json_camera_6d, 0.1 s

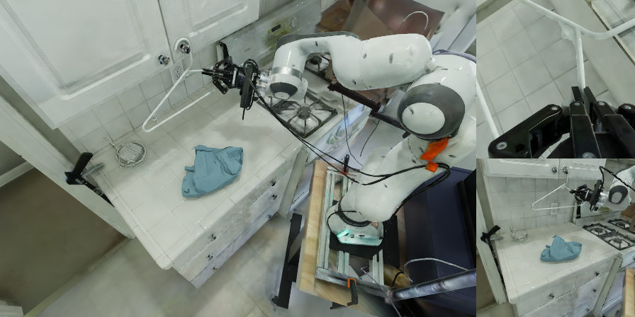R -112 -302 883, -98 -21 5, 16 -88 -45, 7. Camera 955, 0 -55 -84
{"arm": {"position": [-0.112, -0.302, 0.883], "rotation": [-0.138, 0.434, -0.890, 0.163, -0.877, -0.453], "gripper": 0.007}}

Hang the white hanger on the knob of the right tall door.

{"arm": {"position": [-0.108, -0.295, 0.890], "rotation": [-0.133, 0.448, -0.884, 0.169, -0.868, -0.466], "gripper": 0.000}}
